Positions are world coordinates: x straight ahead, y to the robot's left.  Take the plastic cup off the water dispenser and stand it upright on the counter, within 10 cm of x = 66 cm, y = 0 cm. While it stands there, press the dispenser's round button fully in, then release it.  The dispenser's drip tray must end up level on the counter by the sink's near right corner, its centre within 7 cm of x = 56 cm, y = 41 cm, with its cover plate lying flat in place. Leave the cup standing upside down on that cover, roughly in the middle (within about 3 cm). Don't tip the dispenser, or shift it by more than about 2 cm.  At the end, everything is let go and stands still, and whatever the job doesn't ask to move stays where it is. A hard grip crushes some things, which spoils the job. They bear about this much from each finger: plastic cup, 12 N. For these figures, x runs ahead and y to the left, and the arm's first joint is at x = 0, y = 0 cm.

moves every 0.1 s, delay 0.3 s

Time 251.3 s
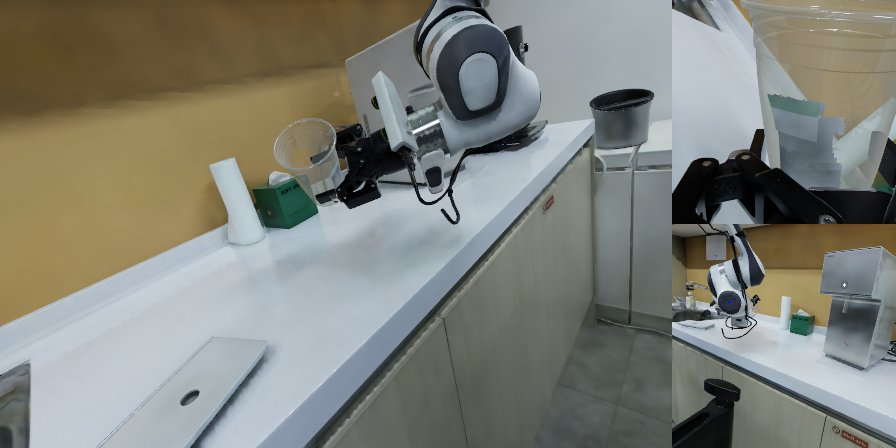C517 R480523389402514515500426567075e589424317

R477487445542479504500
R476489446542479506500
R475491447542479508500
R474492449542479509500
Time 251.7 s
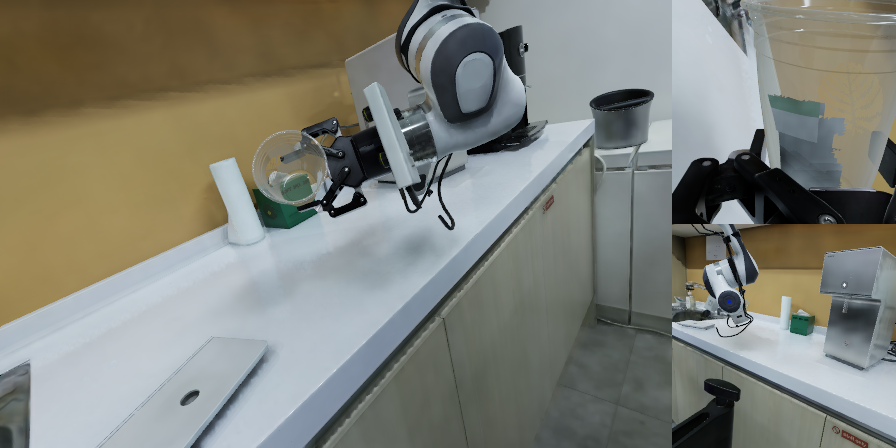C517 R472520375401511500490405528075e588424316

R473496450542480511500
R472499451542480512500
R471502451541480514500
R470503451540480516500
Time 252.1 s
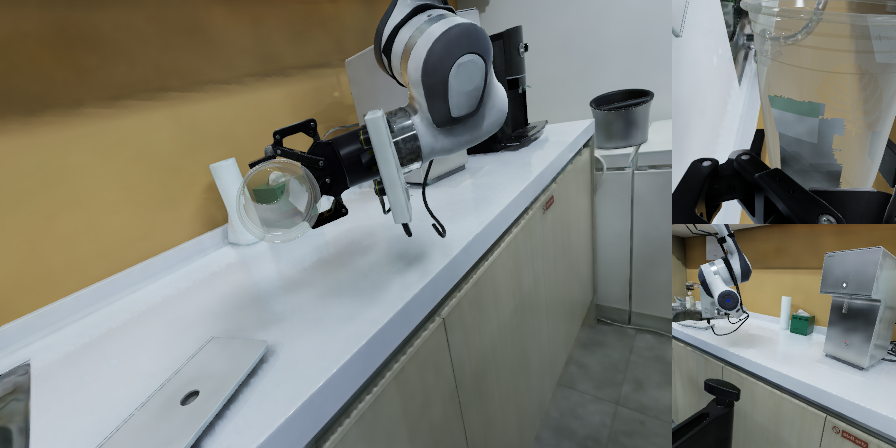C517 R464518360401508485495401484075e586424315

R470504452540480518500
R470504452539481519500
R470505452539481521500
R470505452538481522500
